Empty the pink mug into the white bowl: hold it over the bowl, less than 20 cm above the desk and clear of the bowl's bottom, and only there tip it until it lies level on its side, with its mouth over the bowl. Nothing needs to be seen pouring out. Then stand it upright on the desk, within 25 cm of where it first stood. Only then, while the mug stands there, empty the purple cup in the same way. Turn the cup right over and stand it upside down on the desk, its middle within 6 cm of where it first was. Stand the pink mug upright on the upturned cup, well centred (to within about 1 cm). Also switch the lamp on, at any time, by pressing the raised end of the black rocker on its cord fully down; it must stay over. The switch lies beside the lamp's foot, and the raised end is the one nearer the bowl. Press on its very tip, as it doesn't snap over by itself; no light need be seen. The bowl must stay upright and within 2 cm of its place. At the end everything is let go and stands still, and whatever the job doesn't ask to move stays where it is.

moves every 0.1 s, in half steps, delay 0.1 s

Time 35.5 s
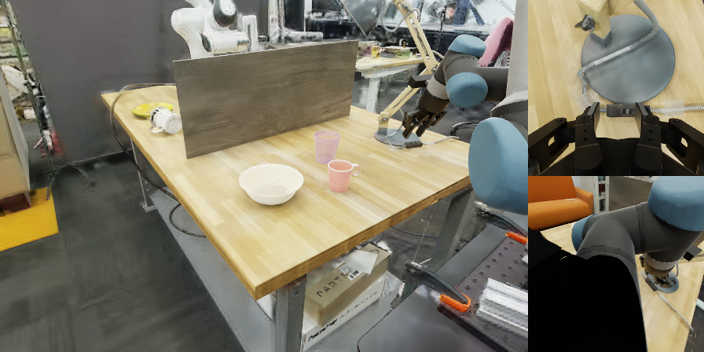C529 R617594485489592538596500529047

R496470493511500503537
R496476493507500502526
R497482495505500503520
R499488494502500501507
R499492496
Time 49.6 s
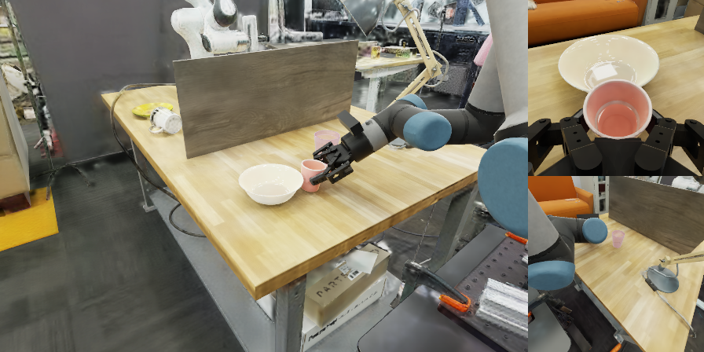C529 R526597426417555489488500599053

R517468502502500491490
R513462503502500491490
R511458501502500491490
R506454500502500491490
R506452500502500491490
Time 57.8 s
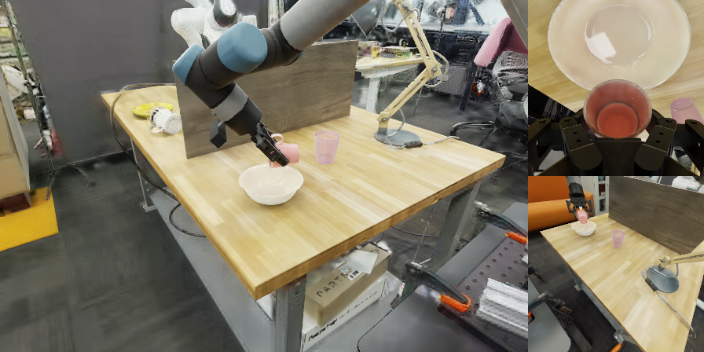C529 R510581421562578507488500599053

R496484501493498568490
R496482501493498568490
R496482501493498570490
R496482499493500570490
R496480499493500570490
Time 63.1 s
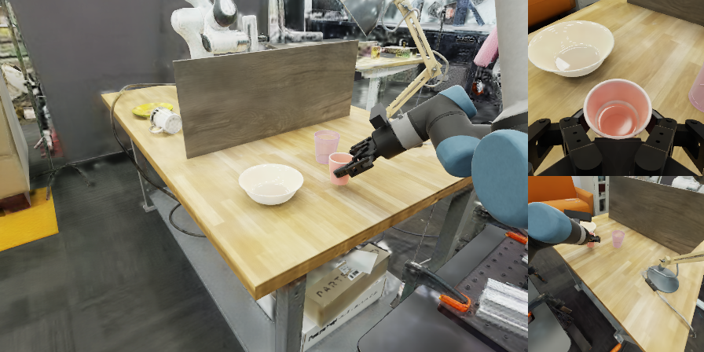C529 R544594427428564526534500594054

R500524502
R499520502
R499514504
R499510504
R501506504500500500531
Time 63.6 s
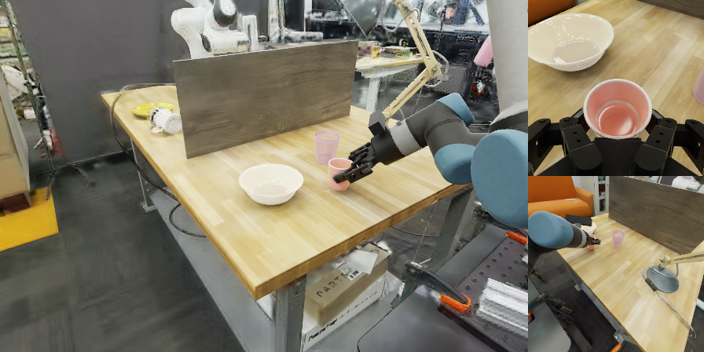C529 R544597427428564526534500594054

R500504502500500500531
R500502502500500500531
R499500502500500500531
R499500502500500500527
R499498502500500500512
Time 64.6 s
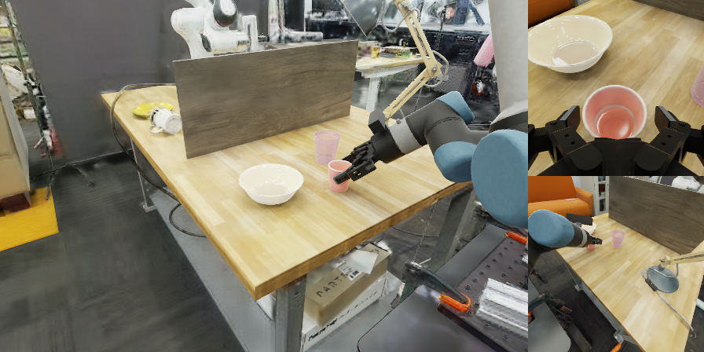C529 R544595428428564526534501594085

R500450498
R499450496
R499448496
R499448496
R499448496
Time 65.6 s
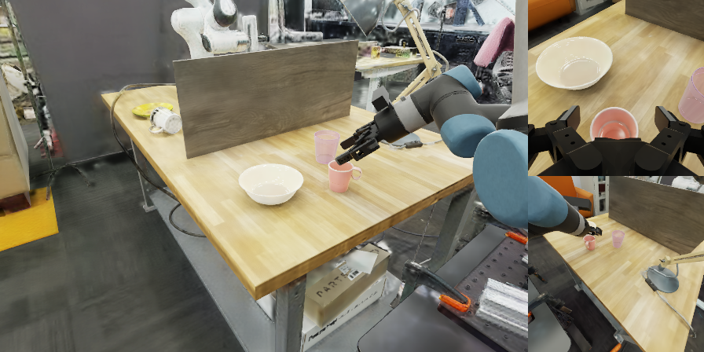C529 R544583428428564526534500594085

R501498496
R501500496
hold
hold
hold
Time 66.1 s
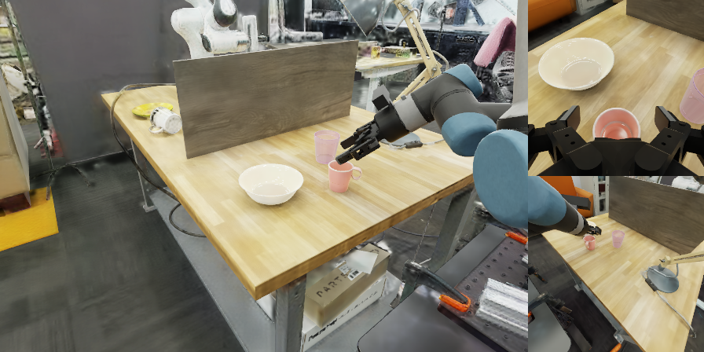C529 R544583427428564526534501594085

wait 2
R503500512501502498500
R509502535499510496500
R517504568499524494500
R527502605499538494500
R535500636499550494500
R539494655500558498500
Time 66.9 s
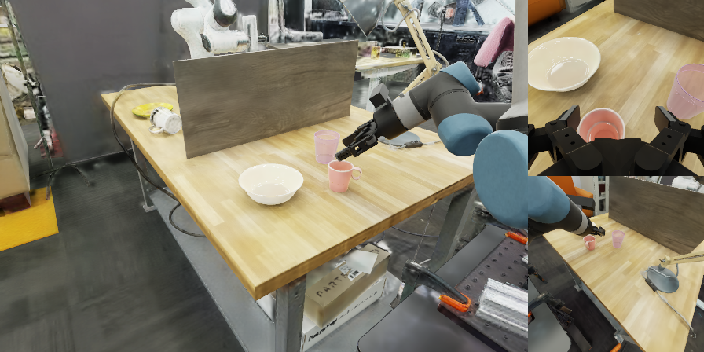C529 R546583434432566532542500591085

R540488657500562502500
R537484643503558505500
R529484612503546505500
R517488576503532505500
R509492545503518503500
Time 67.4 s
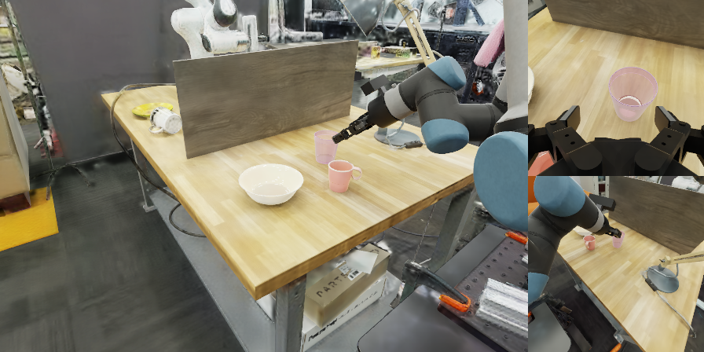C529 R552581457444565551568500574085

R504496524500510502500
R501500512
R500500506
R499502502
R499502502
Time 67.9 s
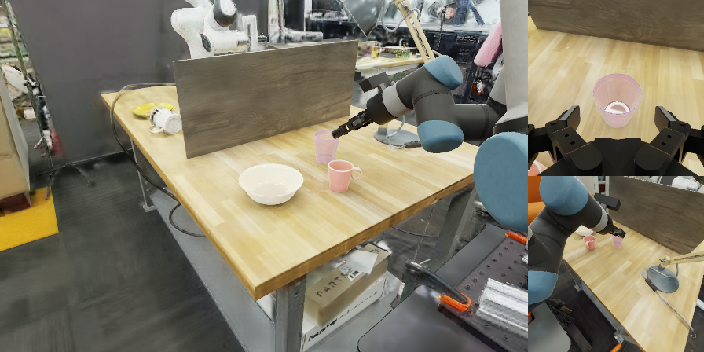C529 R553581460446564554571500571085

hold
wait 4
R495508503
R490518509
R485528514
R482534517
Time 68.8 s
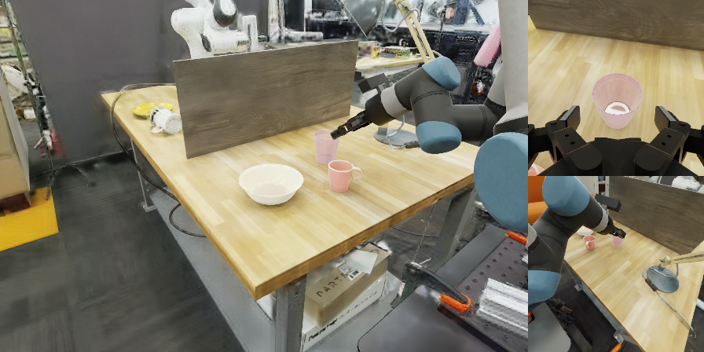C529 R552582460446565554571500571085

R485530514
R484532517
R484534517
R482536519
R482538519
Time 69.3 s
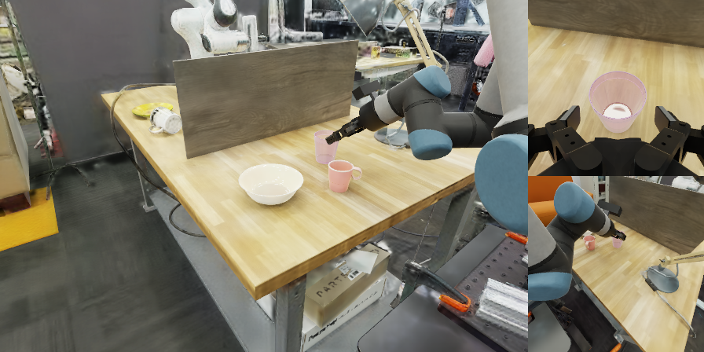C529 R550587463446565554571500571085

R486530516
R484530517
R482530517
R480534519
R482530519
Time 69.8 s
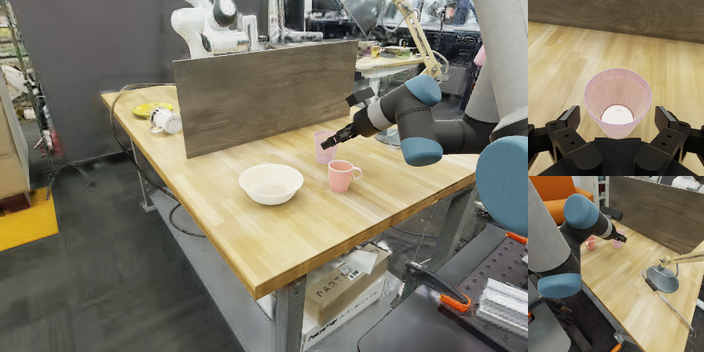C529 R547592466446565554571500571085

R484526517
R487520514
R490512511500500500460
R493508506500500500460
R497504503500500500460
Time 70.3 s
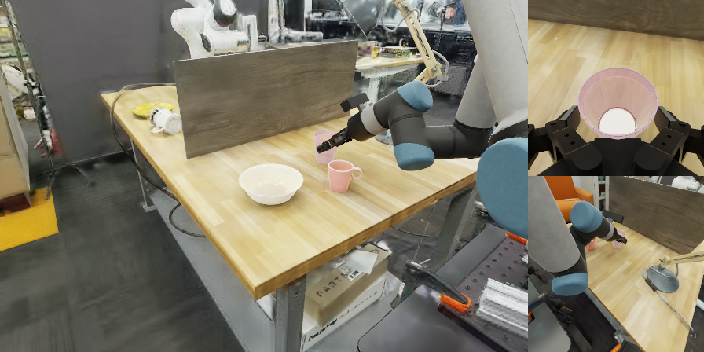C529 R545595468446565554571500571085

hold
R500500500500500500460
R500500500500500500460
R500500500500500500460
R500500500500500500460
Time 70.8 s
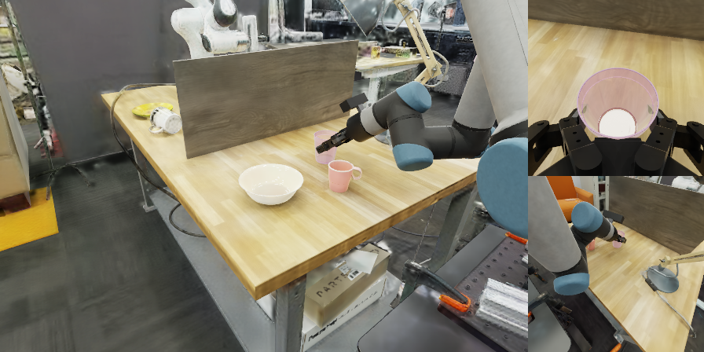C529 R545596468446565554571500571065

R500488500
R500476500
R500464500
R500456500
R500452500
R500450500
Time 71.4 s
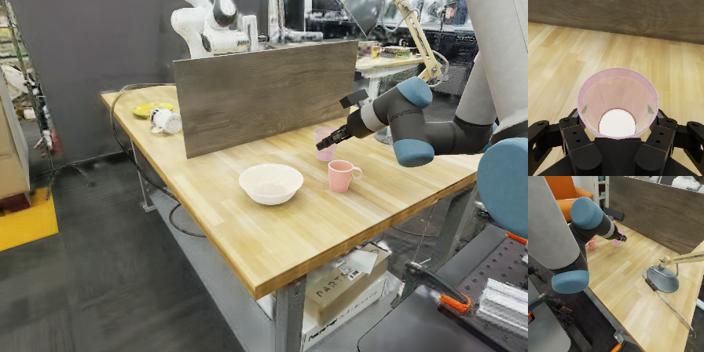C529 R545593468446565554571500571065

R500448500
R500448498
R500448498
R500446498
R500446498
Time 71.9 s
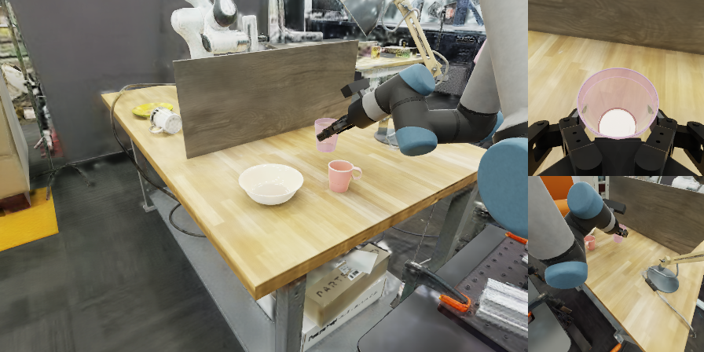C529 R545585468446565554571500571065

R500448498
R501460498
R501472498
R501482498
R500488498
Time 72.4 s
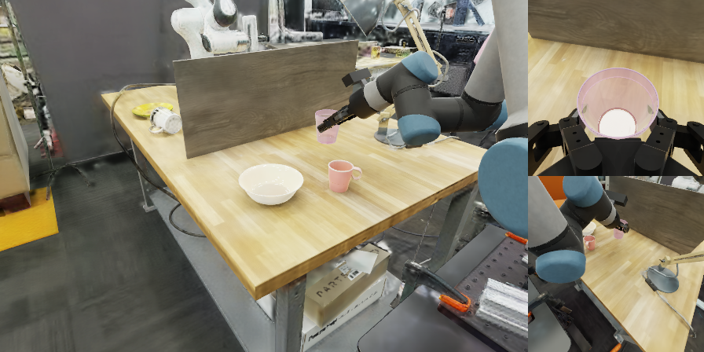C529 R545579468446565554571500571065

R500492498
R500494498
hold
hold
hold
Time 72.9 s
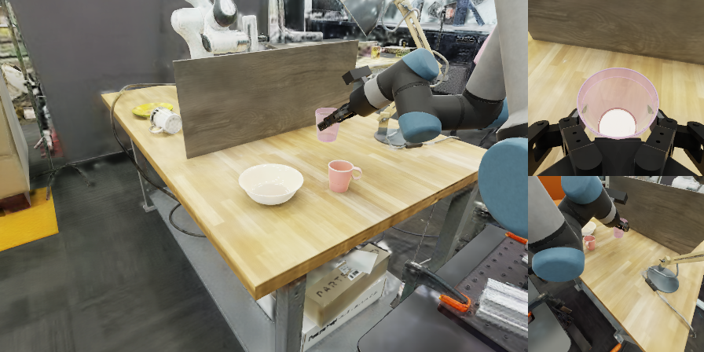C529 R545578468446565554571500571065

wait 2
R484502487
R447506456
R396508407497498497490
R346510349
R314508298
R349502330
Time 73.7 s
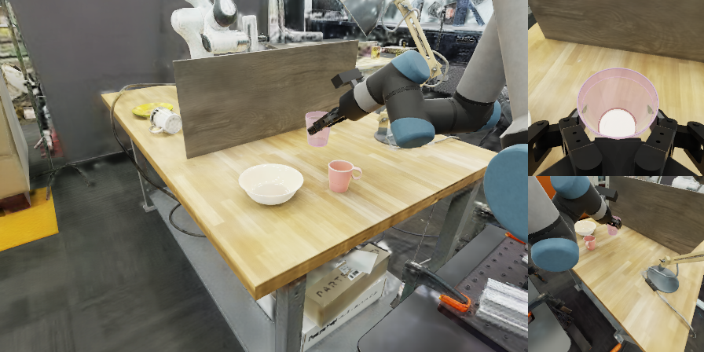C529 R534579458446565553570500571065

R354496306
R371490300502502501490
R385486300503502503490
R410486331503502505490
R441488381
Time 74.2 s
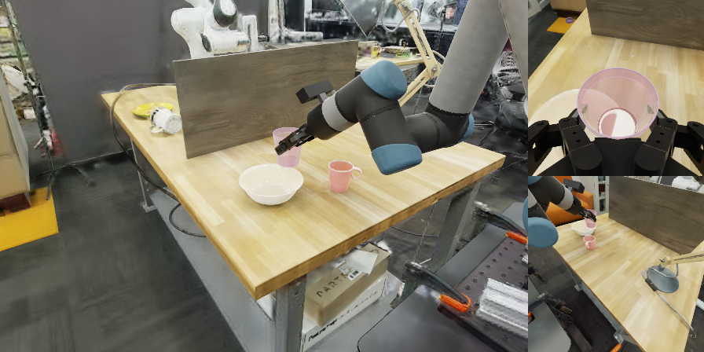C529 R511579429446566553570500571065

R467490428
R484494463
R492496484
R496498493
hold
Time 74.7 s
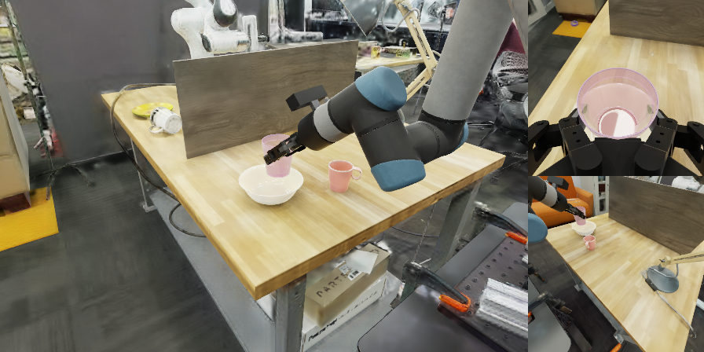C529 R506577417445564554570501571065

hold
hold
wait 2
R502502500489500488490
R502502500478500477490
R502502500468500465490
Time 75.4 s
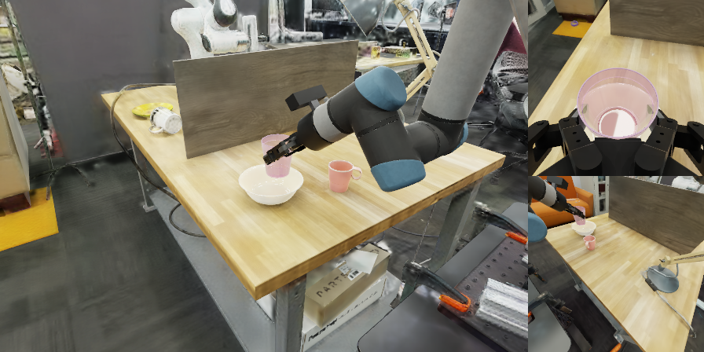C529 R506577417446566553571501571065

R502500500461500458490
R503498497458500455490
R503498497456500456490
R503496495455498454490
R503496495455498454490
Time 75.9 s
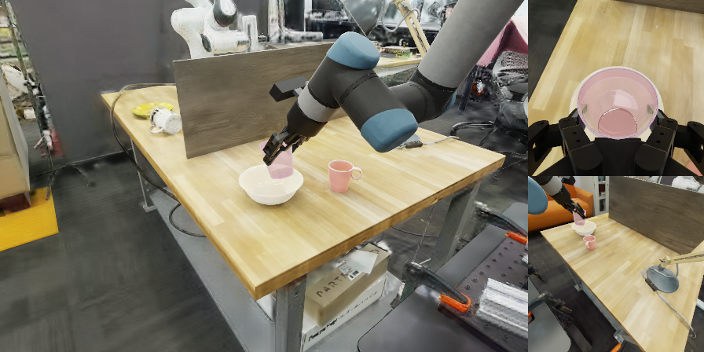C529 R506578417464586536571500570065

R503494495455498454490
R505494497455498454490
R505494497455500454490
R505492497453500454490
R503492497453500454490
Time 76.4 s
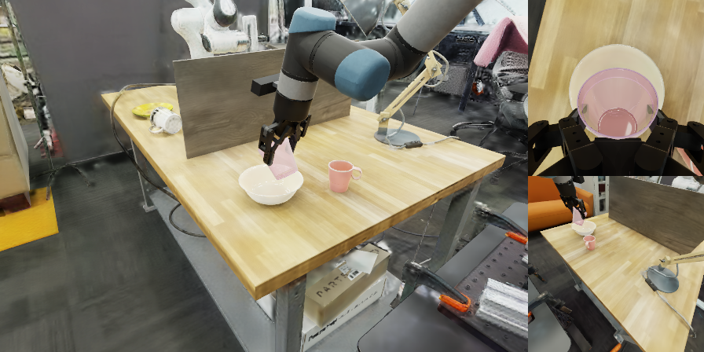C529 R507579416484597516571500571065

R503494495453500454490
R503496495453500454490
R503496495453500452490
R505498495453500452490
R505498497453500452490
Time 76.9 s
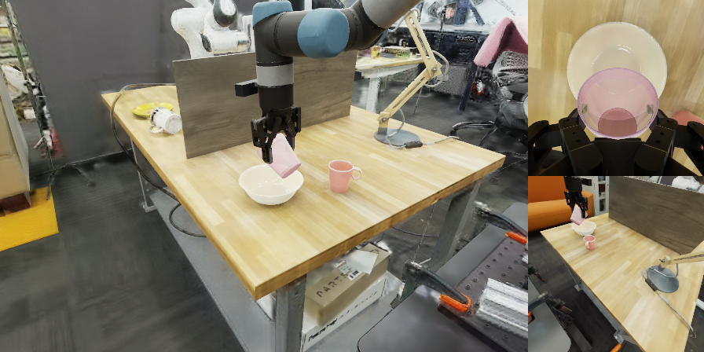C529 R507578416508599492571500571065

R505498497453500452490
R503496497453500454490
R503496497453500454490
R503496497453500454490
R503496497453500452490
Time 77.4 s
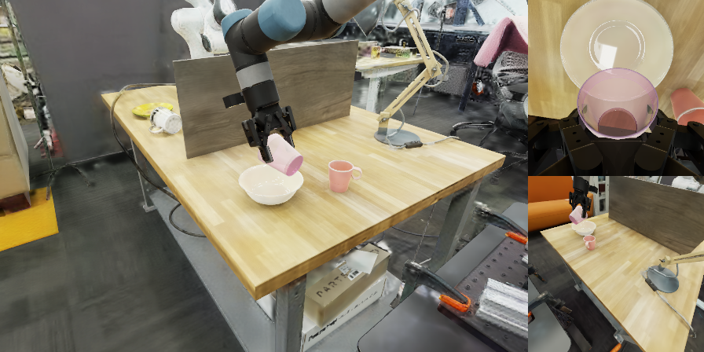C529 R508577415531590468571500571065

R503496497453500452490
R501498498464500464490
R501498498475500475490
R500500498486500487490
R500502498492500494490
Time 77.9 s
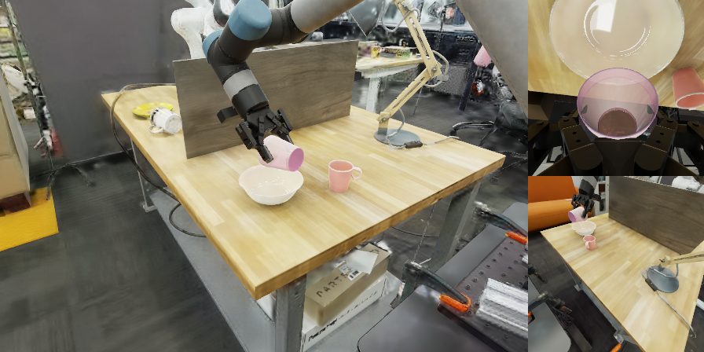C529 R508576415548573452571500571065

hold
hold
hold
hold
hold
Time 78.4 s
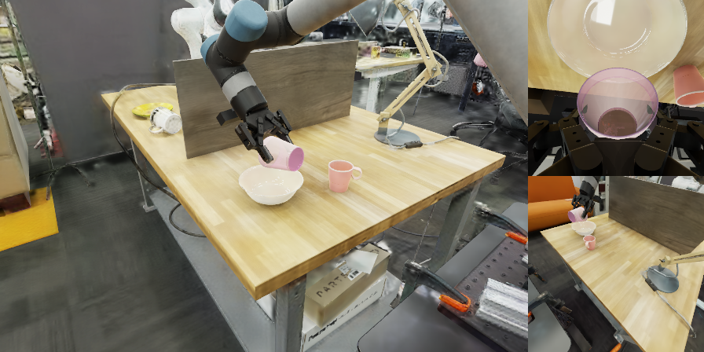C529 R508577414550571450571500571065

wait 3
R508504516502496501490
R529518559504490509490
R563536616508478516490
R603554678512468522490
R644564725515458525490
R624552687511466520490
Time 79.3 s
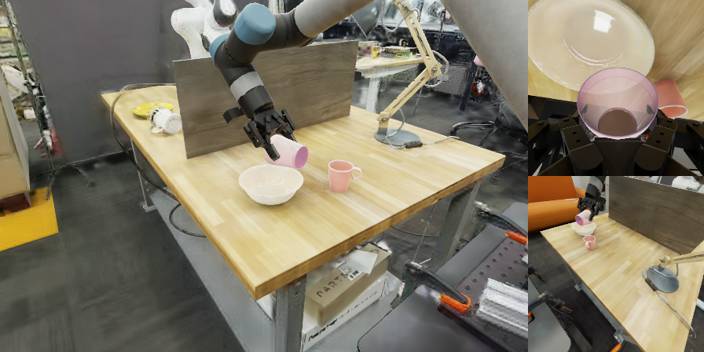C529 R514580426549575456565502576065

R646550700512462515490
R657544693513462511490
R661540686512464507490
R640530652512470505490
R603520604507480502490
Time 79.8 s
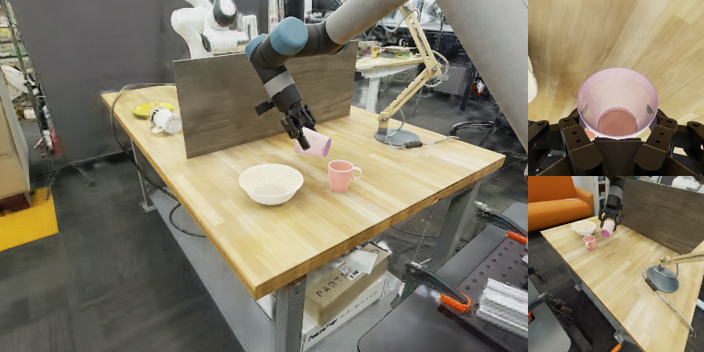C529 R537588459549583473547502588065

R565512562504488501490
R537508532502494500490
R520506513
R512504505
R509504502
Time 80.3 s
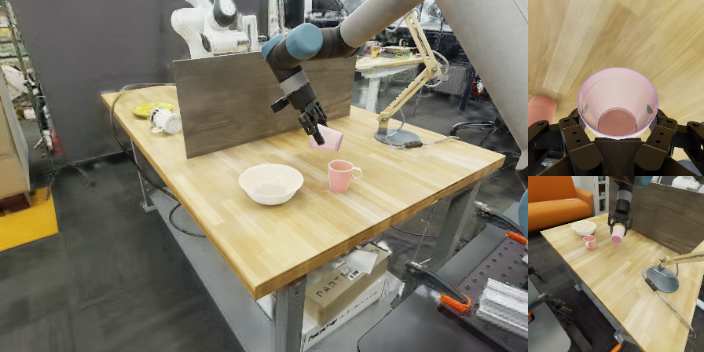C529 R545589467550584477542500591065

R506502500
R504502499
hold
hold
hold
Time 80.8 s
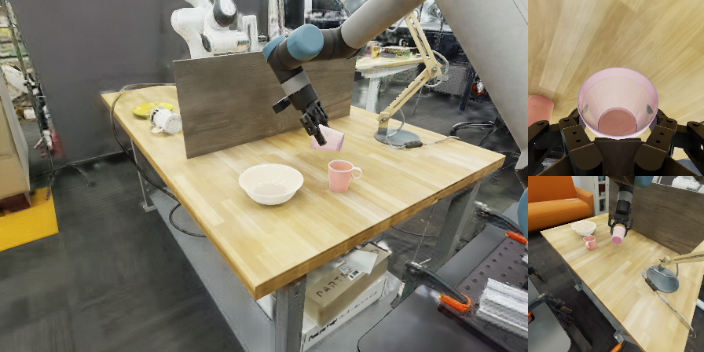C529 R546590467550583477542500591065

hold
R500510500
R500518500
R500526500
R500530500
R500530500
R498528500
R498522500
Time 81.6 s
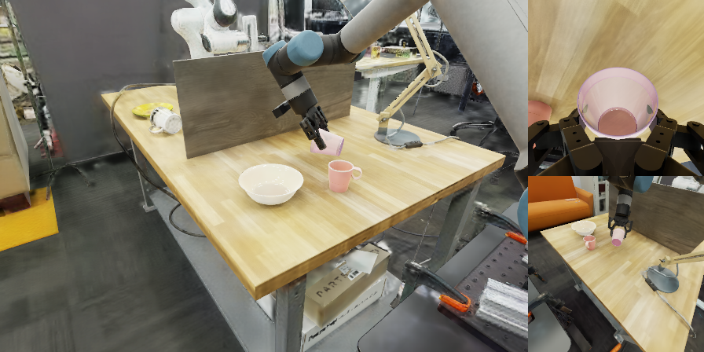C529 R546594467550583477542500591065

R498520500
R500518500
R500518500
R500516500
R500514500
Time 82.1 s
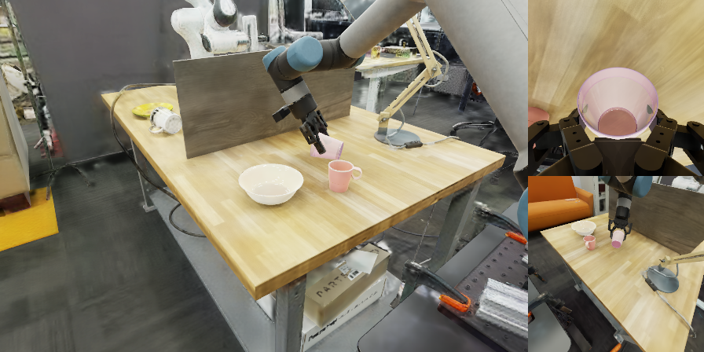C529 R546597467550583477542500591065

R498512500
R498510500
R498506500500500500520
R498504500500500500520
R498502500500500500520
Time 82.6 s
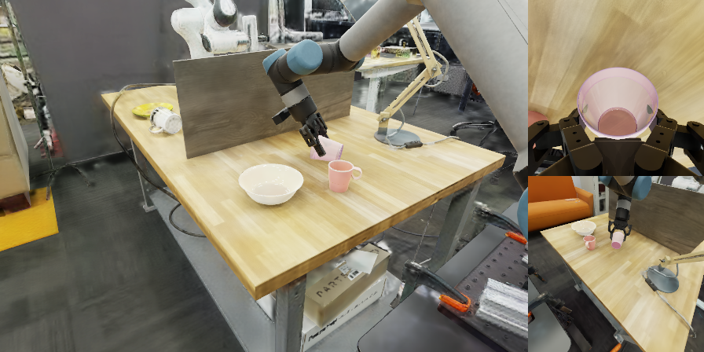C529 R546598467550583477542500591065

R498500500500500500520
R498498500500500500517
hold
R498498500508500515500
R498500500514500530500
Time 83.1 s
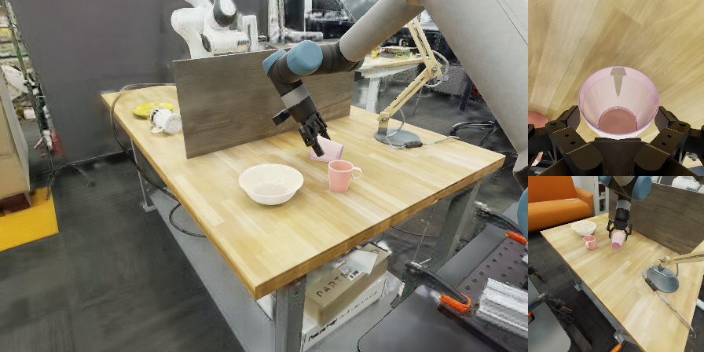C529 R546599467550583476542500591085

R500500500519500543500
R500498502524500552500
R500496502527500557500
R500494502529500559500
R502494501529500559500
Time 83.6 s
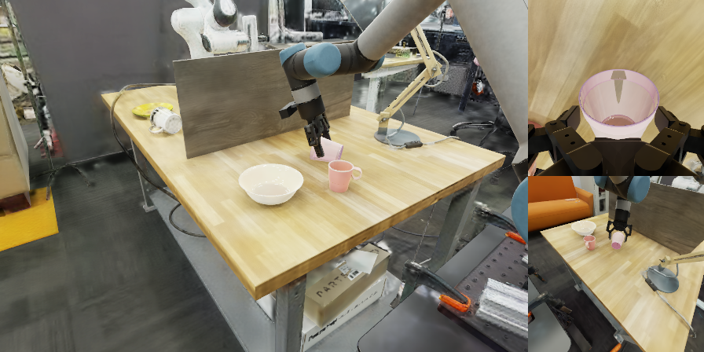C529 R545600467532594484542501591085

R502492500529500559500
R502492500529498559500
R502492500530498561500
R500492500530498561500
R500492502530500561500
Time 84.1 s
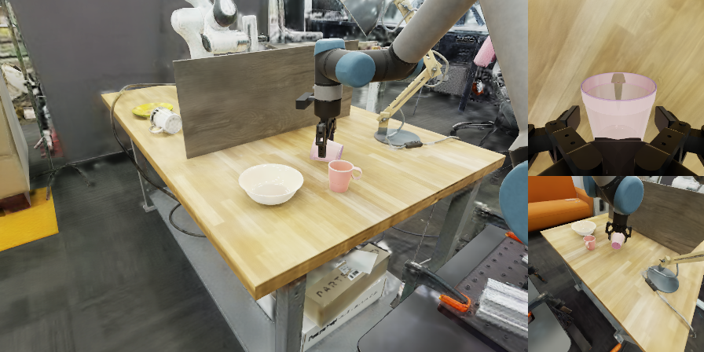C529 R546600467502600499542500591085

R499492502530500561500
R499492502529500559500
R497492503529500559500
R497492503529498559500
R496494501529498559500
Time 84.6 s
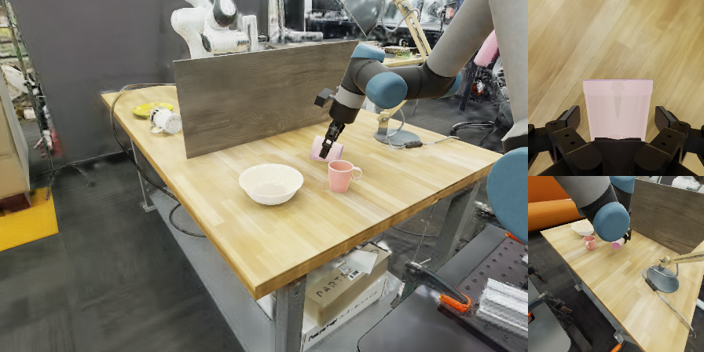C529 R545600467468594515543500590085

R498496500527498559500
R498498499527500559500
R498498499528500561500
R498498499528500561500
R498498499530500561500
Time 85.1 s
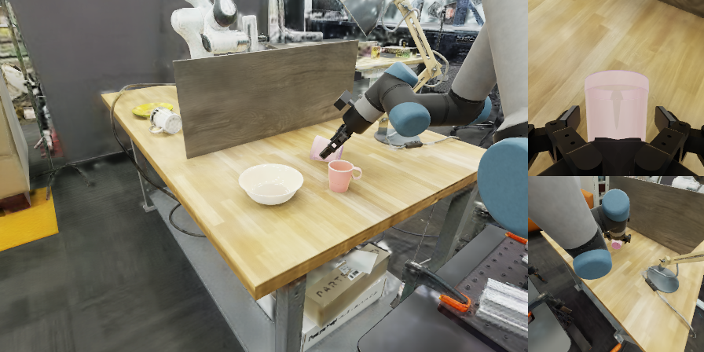C529 R544600468441576527542501591085

R499496496522500544500
R501496496516500529500
R501498496508500516500
R501498496504500509500
hold
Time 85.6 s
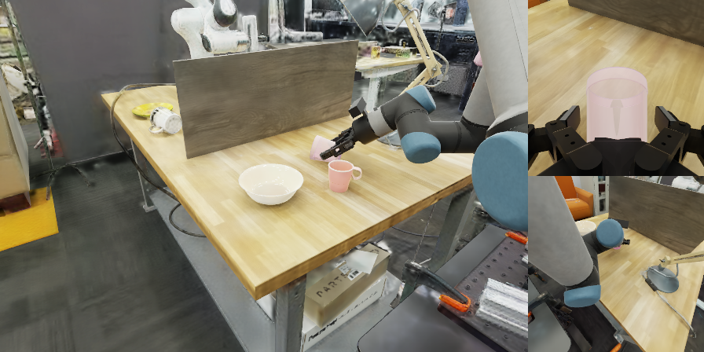C529 R544600468429561533542500591085

hold
hold
hold
hold
hold
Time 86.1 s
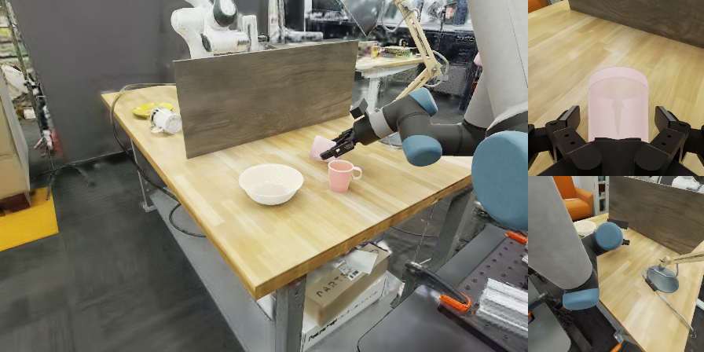C529 R544600467427560534542500591085

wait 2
R500500502500500498460
R500500502500500498460
R500500502500500498460
hold
R499496502502498500460
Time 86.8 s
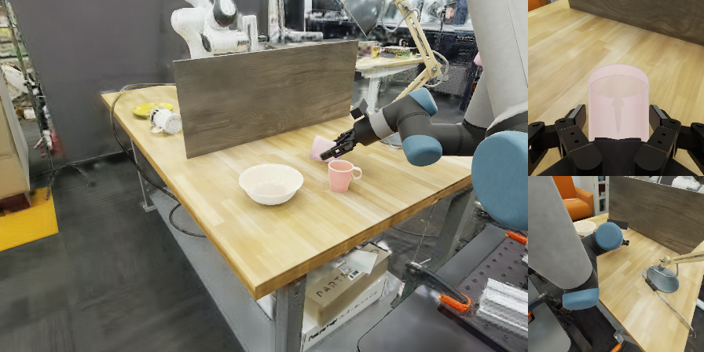C529 R544600467428560534543501590067

R499496502502498500460
R499496502502498500460
R499498502500500502460
hold
hold
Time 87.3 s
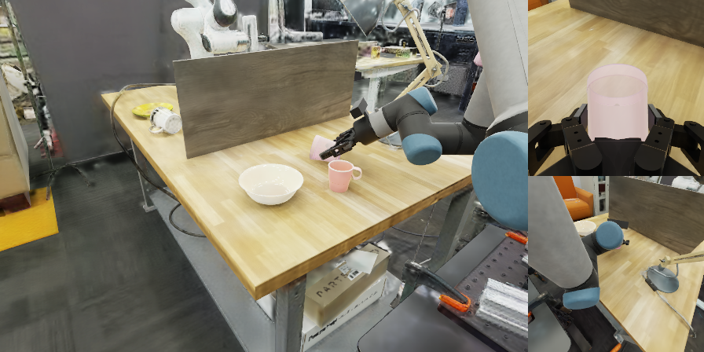C529 R544600468428560533542500591063

hold
hold
R501494498497500495490
R503484497495500487490
R503478497487500474490
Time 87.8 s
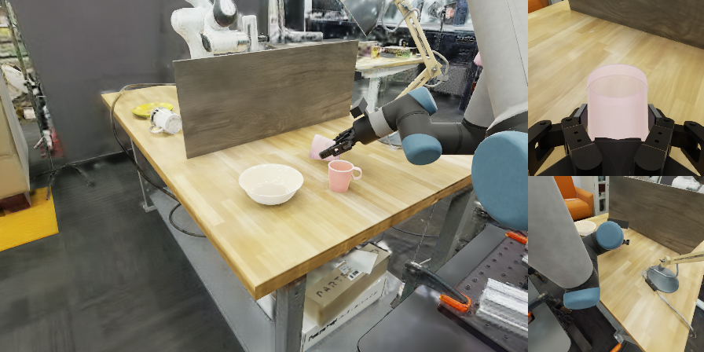C529 R544599468428561533542500591063

R503474497484500463490
R503476495480500454490
R503478495476500448490
R503478497476500444490
R505478497475498442490
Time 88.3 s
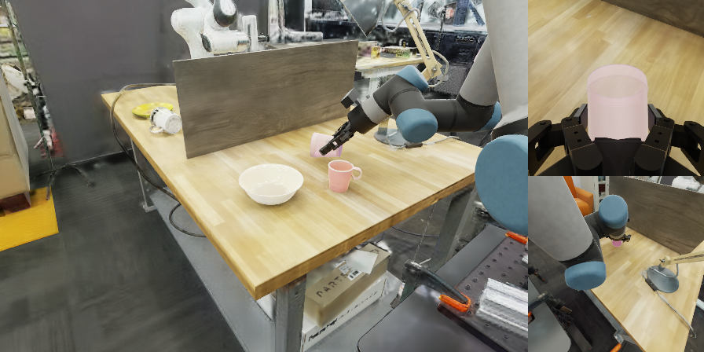C529 R544596468440575528543501591063

R505478497473498441490
R505478497473498441490
R505480497473498441490
R505480497475500440490
R505484497475500440490
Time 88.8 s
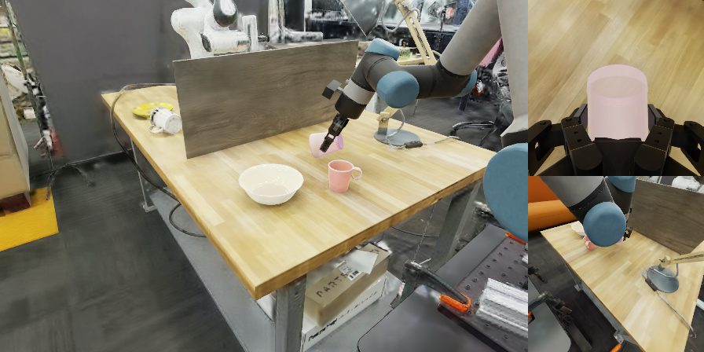C529 R545594467466593515542501591063

R505488497474500439490
R505490497474500439490
R505494497474498439490
R505496495472498439490
R507498494473498441490
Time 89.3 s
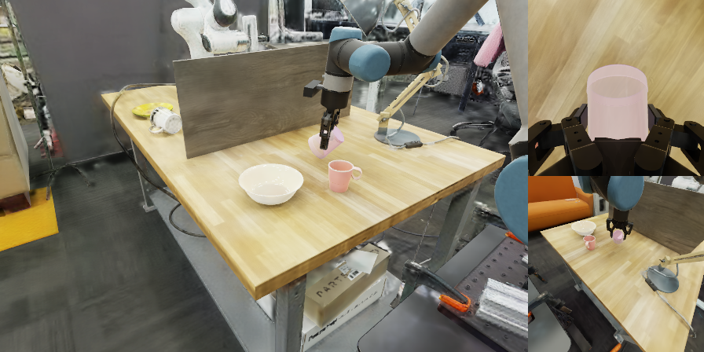C529 R546593467499600500543500590063

R507498494473498441490
R507500494473498441490
R505502495472498439490
R505502497472498439490
R505506497472500439490
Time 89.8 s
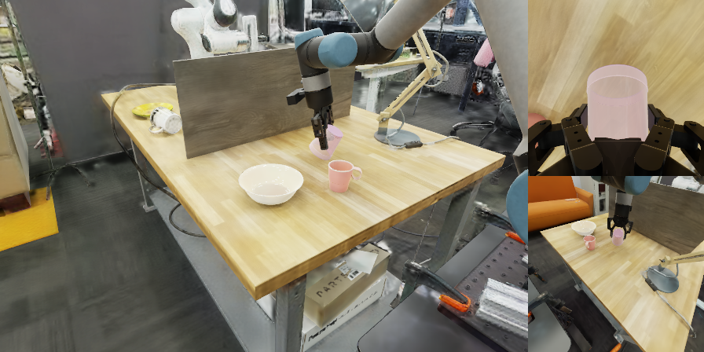C529 R546593467529595486542500591063

R505508497472500439490
R505510497473498441490
R505510497473498441490
R503514497480498454490
R503516497486498469490
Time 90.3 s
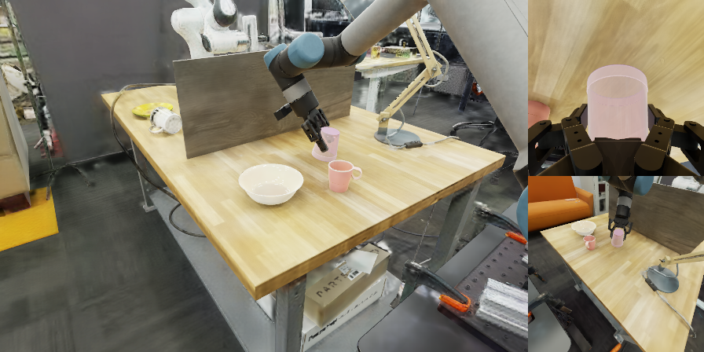C529 R547595466554580474543500590063

R501516498491498482490
R501514498496498491490
R501512498497498495490
R501510498
R501506498500498498522
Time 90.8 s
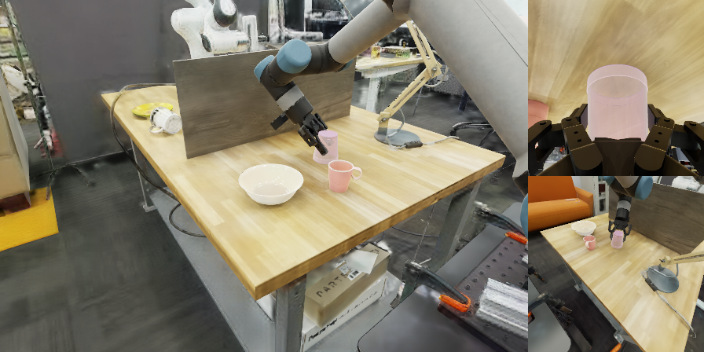C529 R547597466561573471542500591063

R502504500500500498522
R502502500500500498522
R501500498500500498522
R502500500500500498519
hold
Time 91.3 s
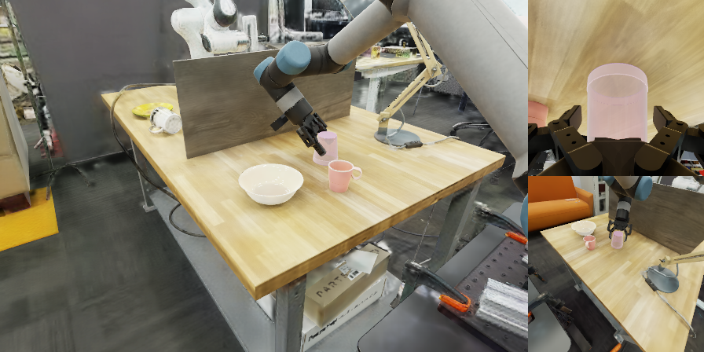C529 R547597466562573471543500591083

R500488500505498511500
R498476500510498524500
R498472500513500528500
R498462500518500537500
R496456501519500541500
